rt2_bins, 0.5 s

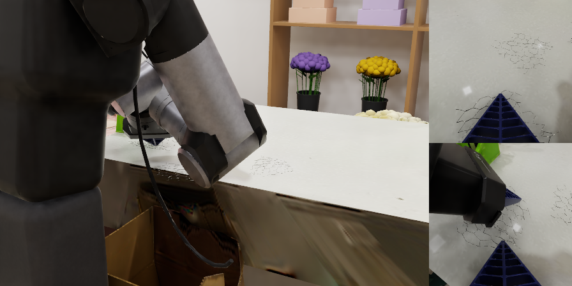R 366 117 32, 64 49 -59, 62 -78 2, 0. L 457 149 28, 69 -46 -57, -49 -87 11, 0. Camera -507 -697 400, 77 56 -30, 59 -81 0

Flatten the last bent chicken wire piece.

0 121 125 111 128 128 128 255 128 131 113 128 128 128 255
